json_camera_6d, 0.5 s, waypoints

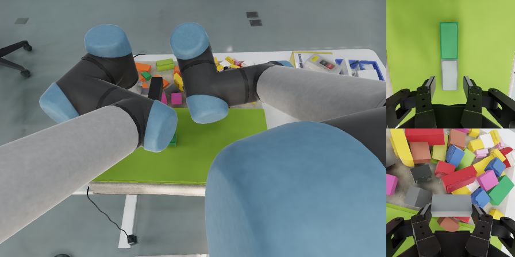R 55 -114 759, 22 21 95, 91 -39 -13, 60. L -147 1 683, 3 56 83, -5 83 -55, 44. Camera 625, -3 -57 -82
{"right": {"position": [0.055, -0.114, 0.759], "rotation": [-0.347, -0.895, 0.280, 0.911, -0.393, -0.127], "gripper": 0.060}, "left": {"position": [-0.147, 0.001, 0.683], "rotation": [0.999, 0.023, -0.049, -0.046, 0.831, -0.554], "gripper": 0.044}}

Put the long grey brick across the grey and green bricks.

{"right": {"position": [0.031, -0.131, 0.698], "rotation": [-0.110, -0.817, 0.567, 0.992, -0.126, 0.010], "gripper": 0.020}, "left": {"position": [-0.115, -0.035, 0.640], "rotation": [0.959, 0.233, -0.163, -0.246, 0.967, -0.067], "gripper": 0.044}}
